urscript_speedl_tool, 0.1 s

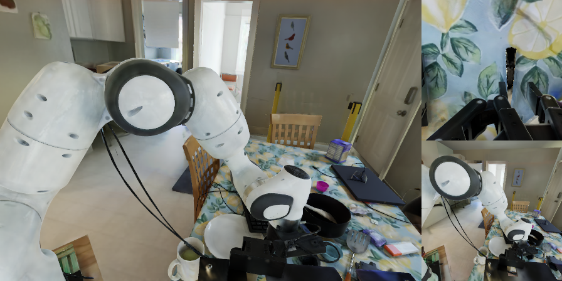R 235 626 452, -1 100 -1, -98 -2 -19, 26. Camera 655, 2 41 91, 100 -6 0

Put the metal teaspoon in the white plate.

speedl(in_tool([0.000, 0.001, 0.025, 0.00, 0.00, 0.00]), a=5)
rq_move(177)
